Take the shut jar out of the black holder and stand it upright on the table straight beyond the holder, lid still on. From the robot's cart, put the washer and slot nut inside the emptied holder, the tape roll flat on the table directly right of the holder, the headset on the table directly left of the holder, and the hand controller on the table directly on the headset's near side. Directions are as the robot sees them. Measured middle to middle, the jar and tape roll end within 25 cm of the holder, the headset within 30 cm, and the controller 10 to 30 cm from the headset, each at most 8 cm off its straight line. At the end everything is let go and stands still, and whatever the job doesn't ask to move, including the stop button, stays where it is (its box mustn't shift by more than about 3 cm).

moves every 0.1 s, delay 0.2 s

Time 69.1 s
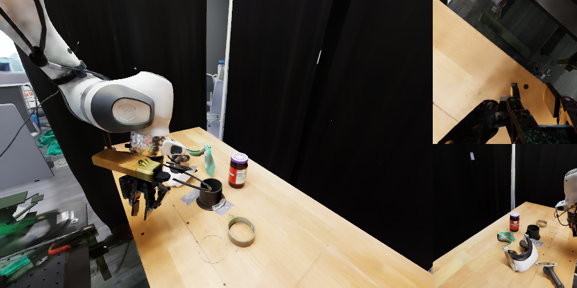C527 R450599331486595472404494528034e403450290

R460489495494507498500
R468490497495506498500
R466490498495506499490
R463490498495507499490
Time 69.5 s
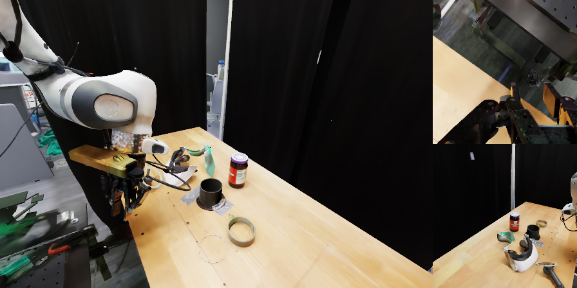C527 R439598329484593467406495533034e399448286

R457490499495508500492
R465491500496507499500
R463491500496508499500
R462491499496508499500
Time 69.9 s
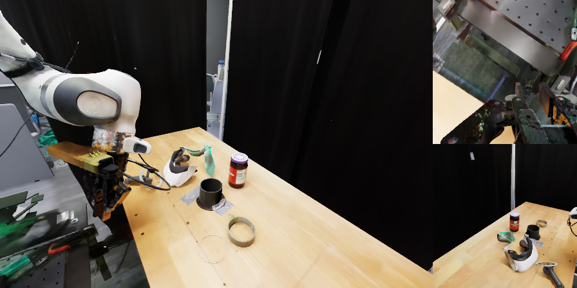C527 R425596327482591463407497537024e395448283

R456492499495509500500
R464492500496507499500
R466500497496507499500
R466507494496506499500
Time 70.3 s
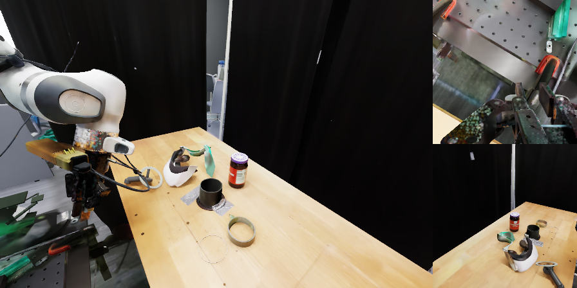C527 R415596326479589460409497542024e393447281

R464512491496507499500
R471512494497506499500
R480517497499505498500
R488520499501504498500
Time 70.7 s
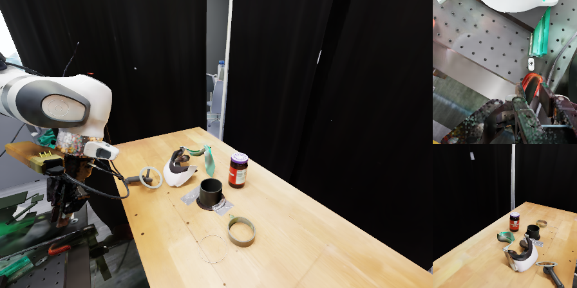C527 R403598321476586456411499546024e391447280

R492522500501503498500
R494521500501503498500
R495519502501503498500
R496517504501503498500
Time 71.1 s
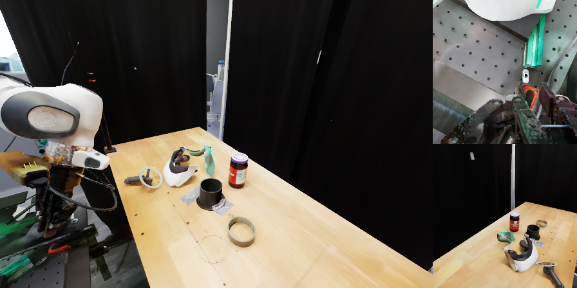C527 R399602319476586456412499547024e391447282

R497514506501503498500
R497513507
R497512507
R497513507
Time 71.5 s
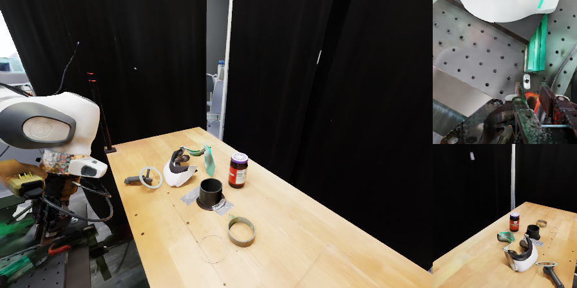C527 R398606316475586456412499547024e392448285

R498511507
R499508508
R500506509
R501505510
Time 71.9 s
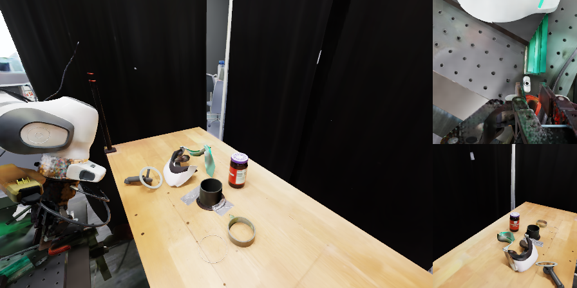C527 R397608315475586456412499547024e393448288

R501504511
R501504511
R500503509
R500502507
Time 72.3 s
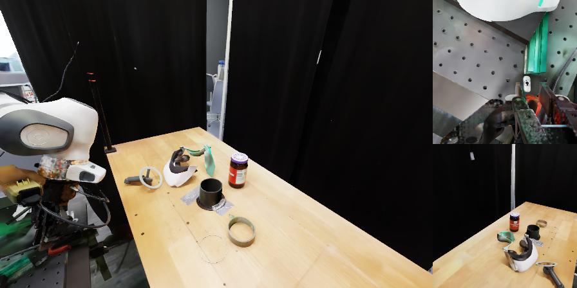C527 R397609316476587457412499548024e393448288

R501501506
R501501504
R501500502
hold
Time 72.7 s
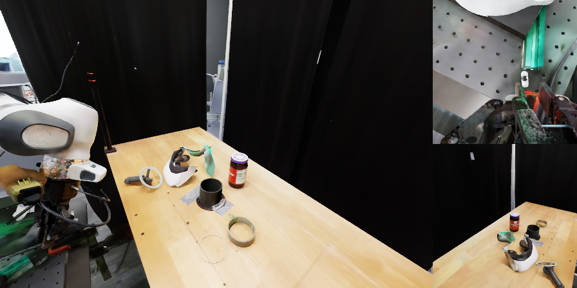C527 R397609318476587458413500549024e394448290

hold
hold
hold
R497507494
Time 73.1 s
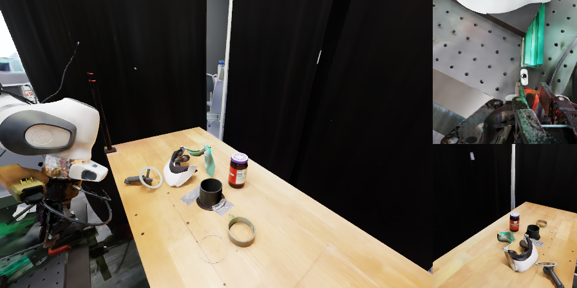C527 R397610318476587457413500549024e394449291

R495514490499499500500
R494519487
R493521486
R493519487
R494516489
R495513491
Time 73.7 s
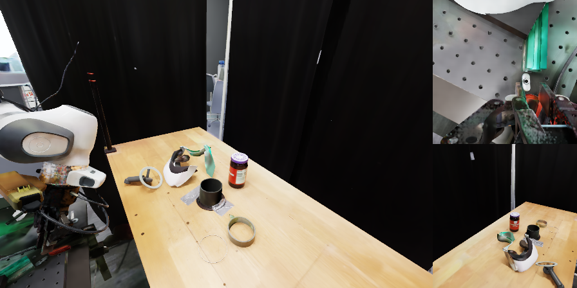C527 R395615315476587457413501549024e395450296

R496510492
R497508494
R498507495
R498505496
